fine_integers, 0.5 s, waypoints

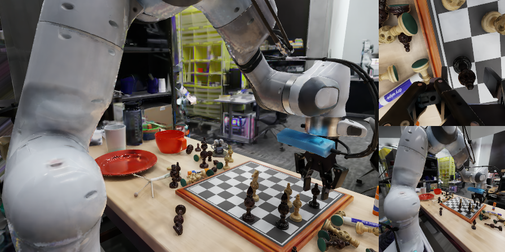R 586 -135 64, -2 0 -100, 24 97 0, 47. Camera -67 -381 409, 63 73 -25, 76 -66 -1
58645,-13519,6374,-3787,-31028,31,4692

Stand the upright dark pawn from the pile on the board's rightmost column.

58730,-13514,12332,-3786,-31023,31,4625
